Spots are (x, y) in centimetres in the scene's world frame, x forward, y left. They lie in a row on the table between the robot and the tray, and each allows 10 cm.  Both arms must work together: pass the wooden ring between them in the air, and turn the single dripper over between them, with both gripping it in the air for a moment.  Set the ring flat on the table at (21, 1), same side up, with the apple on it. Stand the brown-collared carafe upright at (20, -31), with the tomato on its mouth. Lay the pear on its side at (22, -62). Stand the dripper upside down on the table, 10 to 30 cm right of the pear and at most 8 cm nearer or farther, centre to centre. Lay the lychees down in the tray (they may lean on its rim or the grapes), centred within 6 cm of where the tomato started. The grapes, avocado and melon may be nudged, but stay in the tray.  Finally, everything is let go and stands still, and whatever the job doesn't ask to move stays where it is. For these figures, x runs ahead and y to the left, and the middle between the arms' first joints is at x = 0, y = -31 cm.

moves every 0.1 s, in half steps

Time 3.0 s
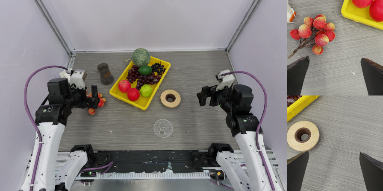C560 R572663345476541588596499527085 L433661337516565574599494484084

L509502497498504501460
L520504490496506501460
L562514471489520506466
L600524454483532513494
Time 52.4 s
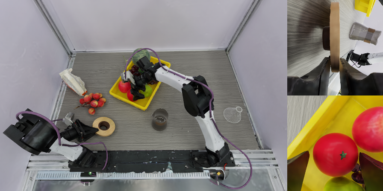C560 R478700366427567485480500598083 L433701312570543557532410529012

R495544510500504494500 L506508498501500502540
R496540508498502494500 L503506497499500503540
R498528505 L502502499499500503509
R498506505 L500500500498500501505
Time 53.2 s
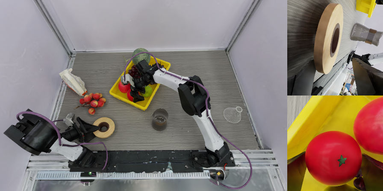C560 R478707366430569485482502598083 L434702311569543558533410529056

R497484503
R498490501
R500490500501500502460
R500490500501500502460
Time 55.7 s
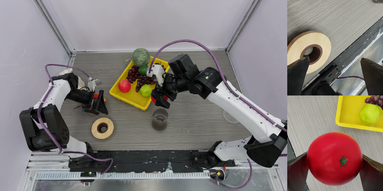C560 R515653331436573526536499593076 L445684330564576501573438472083

R595606450503574509490 L527496601527560550500
R561590481505560509490 L527494601533560548500
R532564505505546509490 L526494599534564547500
R502528529507530506490 L525494597538564544500
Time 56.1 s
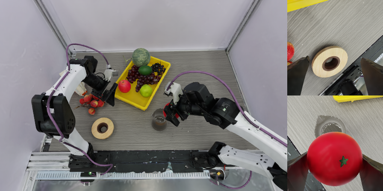C560 R527665321441569541557501582076 L452682345546589495570460441083

R495520534505520502490 L526494599539564543500
R493516528504514499490 L525492602542564540500
R496516523500510496490 L526490604546564538500
R497520520500508494490 L529490607551564534500
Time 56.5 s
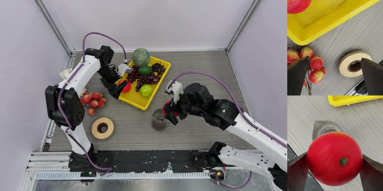C560 R526664323441567545561501579076 L458680357530595500552484416083

R498522518500506494490 L531490608552564532500
R497520516500506494490 L532506610552558525500
R500516511500504496490 L534520615554554518500
R500508506 L525526597545540513500
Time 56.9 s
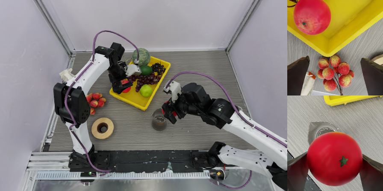C560 R526667325444569546563500578076 L463680367521597512528505404083

L519526580537530508500
L513522557525518505500
L510516545518512504500
L509512537513506501500
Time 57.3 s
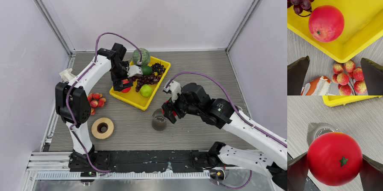C560 R526667325444568547564499577076 L463682372520596518519514403083

L510512533511504502500
L510512528511504500500
L510510528511504500500
L509508524509504501500
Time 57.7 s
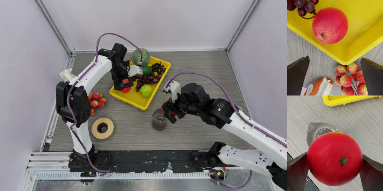C560 R526667325444568547564499577076 L464683373520596520518516403083

L506506517506502500500
L503504509
L501500504
hold
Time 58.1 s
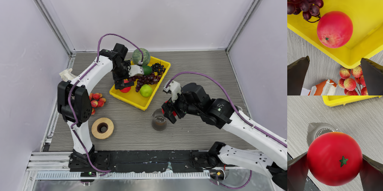C560 R526667325444568547564499577076 L465684376521595523517519403083

hold
L499498496
L499496496
L499496496
L499496498
L499496498
L499496498
L499496498
L499496498
L499496498
L499496498
hold
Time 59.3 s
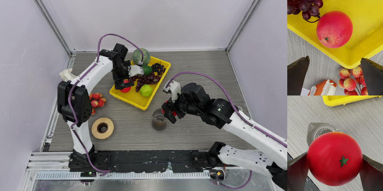C560 R526667325444568547564499577076 L465684376520595522517519403083

hold
L500496500
L501496502
L501496502
L505508507
L508522510
L512542515
